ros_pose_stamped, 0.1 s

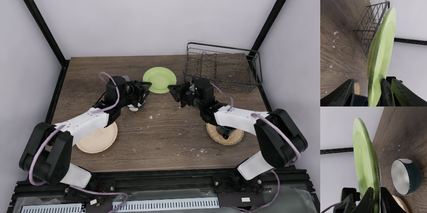R 376 -44 183, 69 66 -29, -21 -20 -96, 6. L 371 55 193, 64 -69 -33, 23 -24 94, 39. Camera -152 34 860, 54 -3 -84, -5 -100 1
right_pose: {position: {x: 0.3755, y: -0.0443, z: 0.1833}, orientation: {x: -0.739, y: 0.315, z: -0.234, w: 0.548}}
right_gripper: {position: 0.0065}
left_pose: {position: {x: 0.3706, y: 0.0551, z: 0.1927}, orientation: {x: 0.760, y: 0.298, z: 0.208, w: 0.538}}
left_gripper: {position: 0.0390}

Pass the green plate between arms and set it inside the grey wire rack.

right_pose: {position: {x: 0.3737, y: -0.0455, z: 0.1833}, orientation: {x: -0.740, y: 0.312, z: -0.232, w: 0.549}}
right_gripper: {position: 0.0000}
left_pose: {position: {x: 0.3697, y: 0.0557, z: 0.1936}, orientation: {x: 0.760, y: 0.293, z: 0.208, w: 0.541}}
left_gripper: {position: 0.0402}
